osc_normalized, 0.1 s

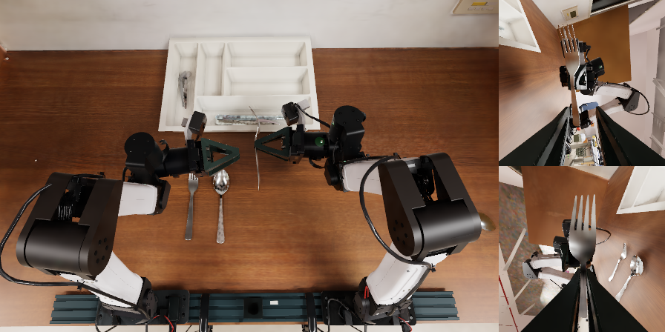R 327 -11 175, 1 100 -2, 20 -2 -98, 9. L 298 46 187, 13 -99 2, -24 -1 97, 39. Camera -5 10 813, 40 0 -91, 0 -100 0

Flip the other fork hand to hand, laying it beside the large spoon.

[0.003, 0.000, 0.002, 0.002, -0.004, -0.004, 1.00, 0.000, 0.000, 0.000, 0.000, 0.000, 0.000, 0.15]
